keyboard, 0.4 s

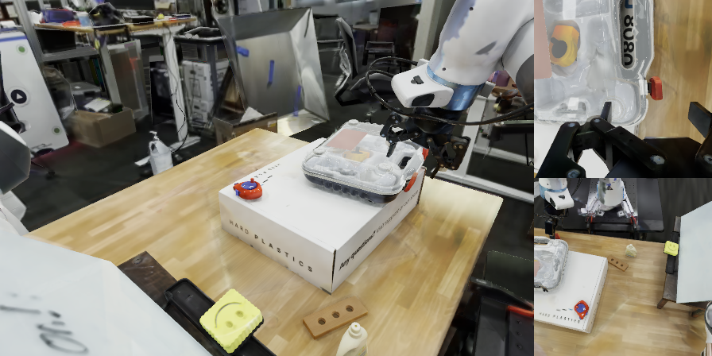R 279 330 613, -5 94 32, 78 24 -58, 84. Camera 538, -1 50 87, 100 3 0

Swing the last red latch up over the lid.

> x1
